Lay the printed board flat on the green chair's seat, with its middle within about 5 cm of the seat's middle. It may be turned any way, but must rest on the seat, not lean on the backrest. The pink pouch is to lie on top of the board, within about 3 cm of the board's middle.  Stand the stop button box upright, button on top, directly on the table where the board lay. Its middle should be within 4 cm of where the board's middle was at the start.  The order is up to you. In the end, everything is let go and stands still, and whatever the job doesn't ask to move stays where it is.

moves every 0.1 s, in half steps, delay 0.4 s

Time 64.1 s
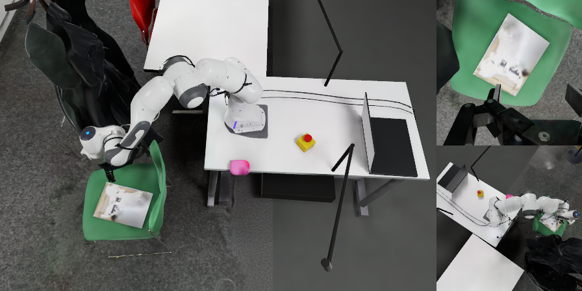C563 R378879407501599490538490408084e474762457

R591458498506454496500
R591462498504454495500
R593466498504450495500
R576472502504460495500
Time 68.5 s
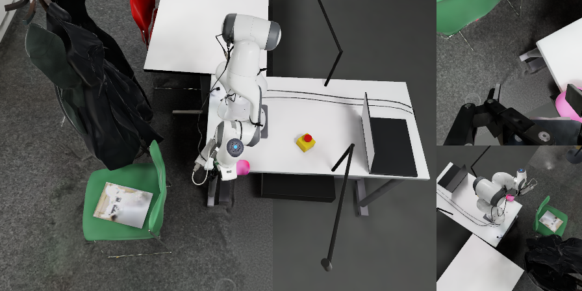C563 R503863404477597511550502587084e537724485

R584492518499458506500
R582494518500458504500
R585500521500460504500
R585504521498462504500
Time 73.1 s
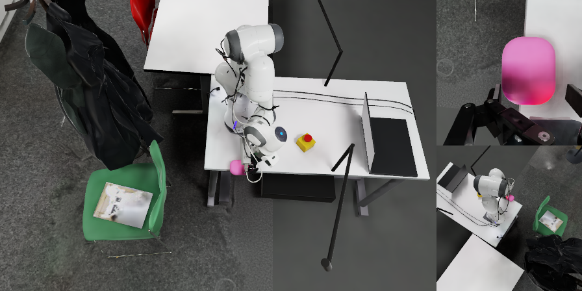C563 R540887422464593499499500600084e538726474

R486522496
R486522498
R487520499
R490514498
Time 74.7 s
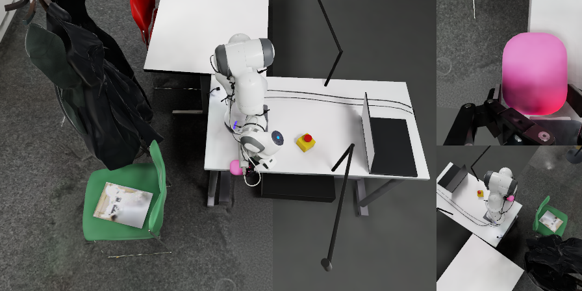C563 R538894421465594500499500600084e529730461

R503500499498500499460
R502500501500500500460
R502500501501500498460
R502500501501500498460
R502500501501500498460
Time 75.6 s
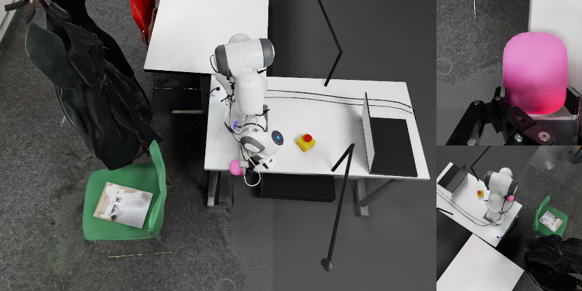C563 R538894421465594499499500600071e529730461

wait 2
R504500502
R504500502
R504500502
R504500502
R504500502
R504500502
R504500502
R503480499500516500490
R502460496500532500490
R500442491499544502490
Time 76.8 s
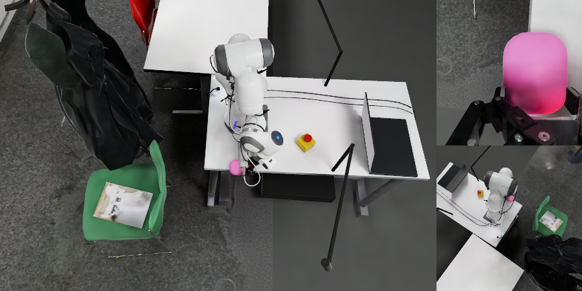C563 R538894421466594500499500600071e529730461

R489426482495548506490
R479418479493550510490
R470414484496550514490
R468416488498552514490
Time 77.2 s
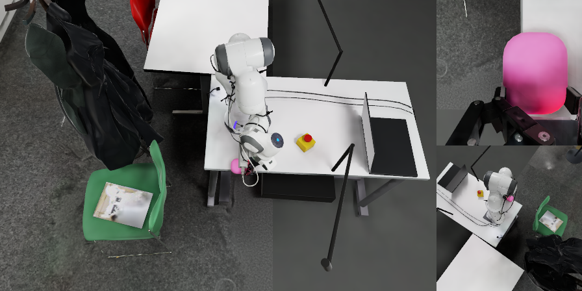C563 R540893422469595506510497599071e530730463

R471418491498552514490
R473424492499552513490
R472428494500552511490
R466434493500554509490
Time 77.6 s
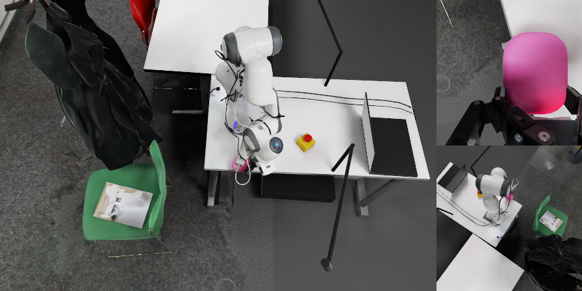C563 R541884419473595514537497593071e537726473

R461440493500556509490
R454446495501560507490
R452450496501562507490
R444454497501562507490
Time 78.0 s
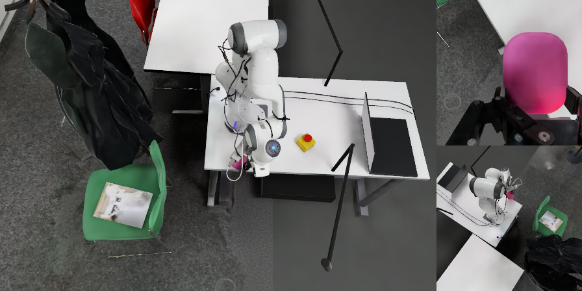C563 R538876417476595520560498580071e542725481

R443458496501562507490
R438462496502562505490
R435466497502562505490
R431470497503562503490
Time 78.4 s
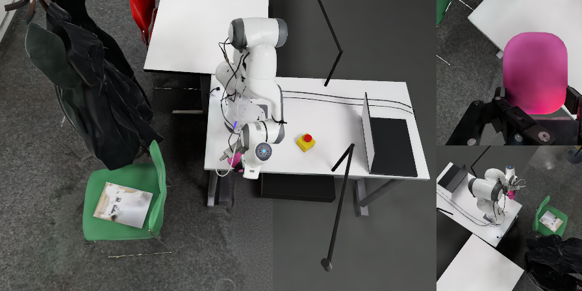C563 R532870415482595524579499561071e542725484

R431474497503564503490
R432478495504564502490
R434480496505564502490
R432484495506564501490
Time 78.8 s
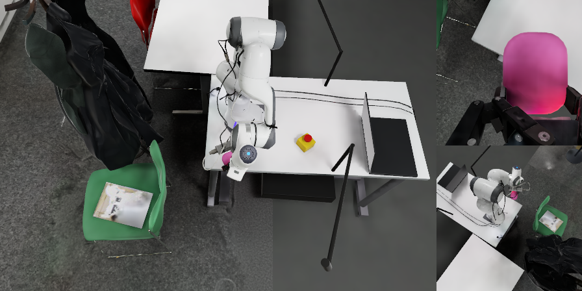C563 R523867412489596526593500537071e540725483

R430488495504564500490
R427490496505564498490
R425492497505562498490
R420492497506562496490
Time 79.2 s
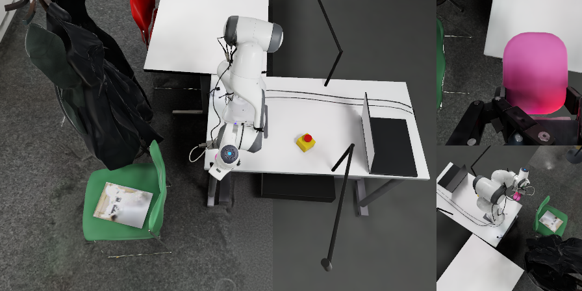C563 R511864411496597526600502509071e537725482

R420494497506562496490
R416496497506564496490
R414496496506564496490
R413498498507562494490
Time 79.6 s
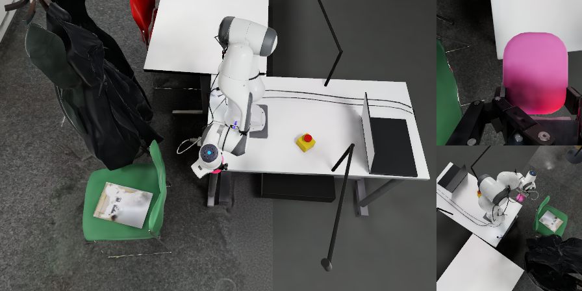C563 R499863409504597523598501480071e532725479

R411500497505560494490
R438500501507546494490
R437502502507546494490
R436504501507548494490
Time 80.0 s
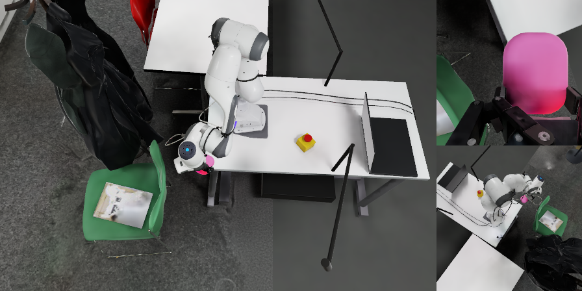C563 R485863407511598519588499453071e525726477

R446502502507540494490
R436504501507542494490
R428506503508546493490
R437506502508542493490
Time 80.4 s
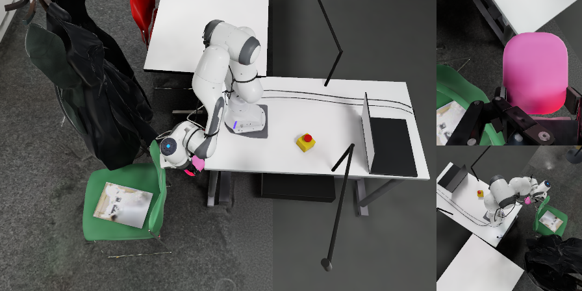C563 R473863407516598514575497434071e518727474

R428508503506544492490
R426508504506544492490
R433508502506542492490
R428510503506542492490
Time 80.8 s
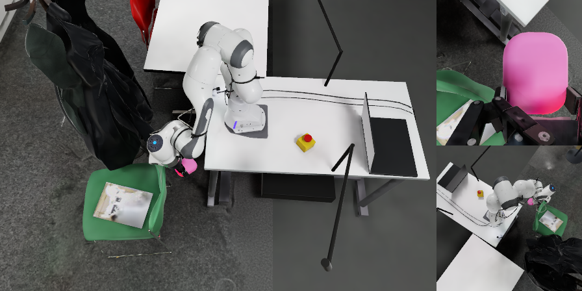C563 R462864406519598509561495421071e512729473

R424512503506544492490
R430512503506542492490e442528493
R426516504506544492490e437532493
R422520502505546489490
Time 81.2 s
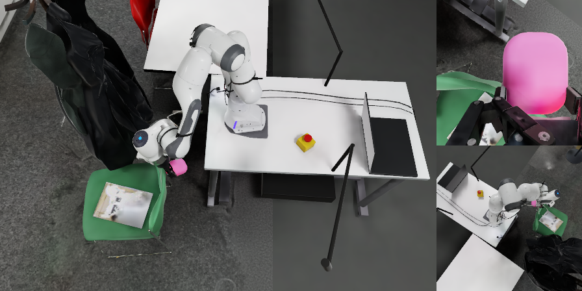C563 R450864406521598503545493411071e505731472

R433520498504542491490
R432526495504542491490
R430532495504544491490
R438530496504540491490
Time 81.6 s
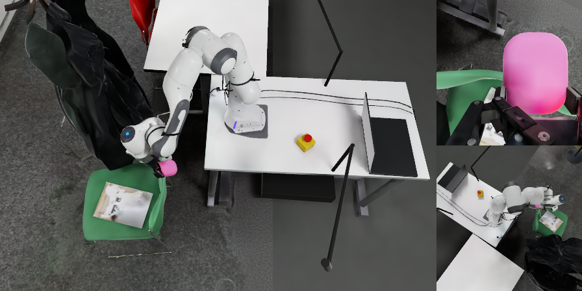C563 R437866406522598497527491404071e499734471

R431538497503544493490
R424544498503546493490
R435542497503542493490
R433548498503544493490
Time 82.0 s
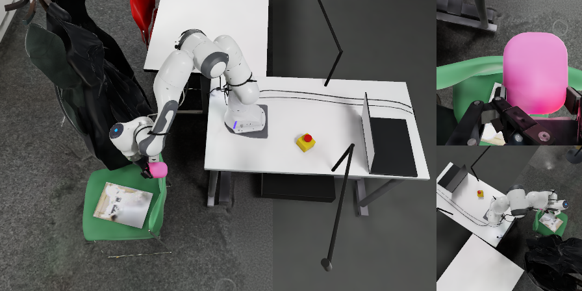C563 R426868406523597491508489401071e491738471

R431556497502546495490
R440552497502540495490
R440560497502542495490
R440566497501544494490
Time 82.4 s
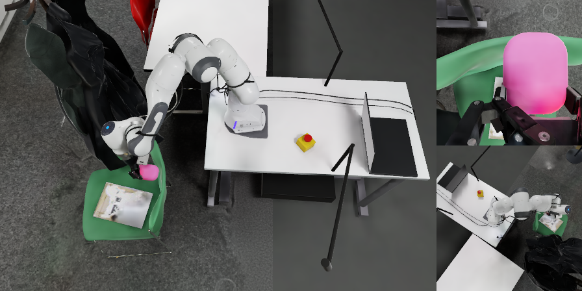C563 R415872406522596485489487401071e484743470

R446562498501540494490
R448572498501542494490
R448580498501544494490
R453576496503540493490
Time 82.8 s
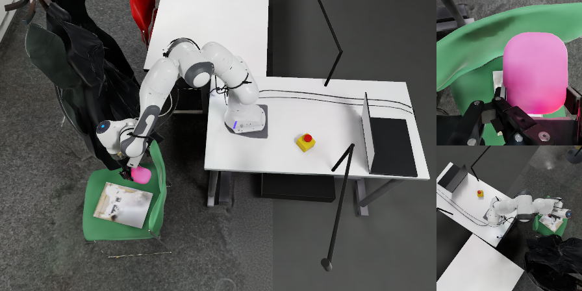C563 R405878406518596479470485406071e478749469

R458584496501540492490
R458590496501540494490
R460594495501540494490
R462600496501540494490
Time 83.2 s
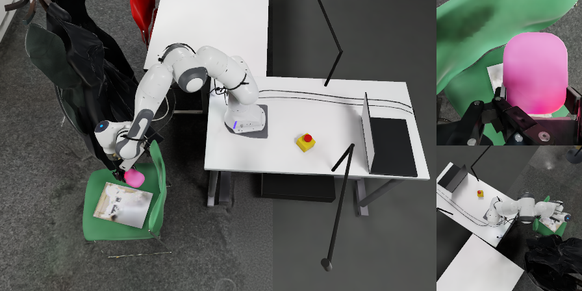C563 R396887406514595473453482414071e472756468

R465604495501540494490
R465608495500542496490
R477582496501530494490
R480584495501530494490
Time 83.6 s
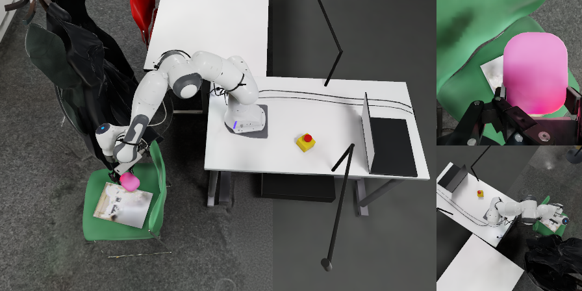C563 R389898406509595469438481424071e467764467

R477586492501532494490
R473594492498536495490
R482580492500528496490
R484588491500528496490
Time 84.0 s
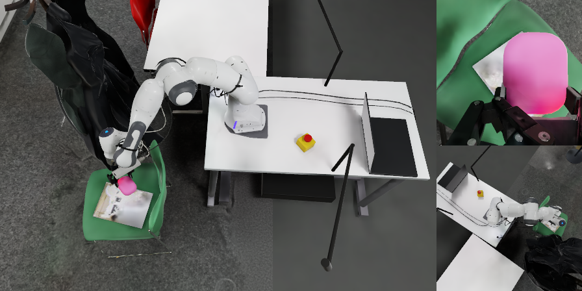C563 R384910406503594466426479436071e462774466

R484594486498532495490
R481602483498534495490
R489588482498528495490
R490594482500528496490
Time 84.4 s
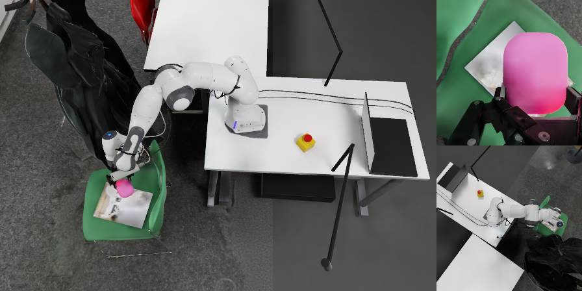C563 R379920407498593465418478448071e459783465

R489598480500530496490
R489606480498532495490
R494590480500526496490
R497596483500526496490
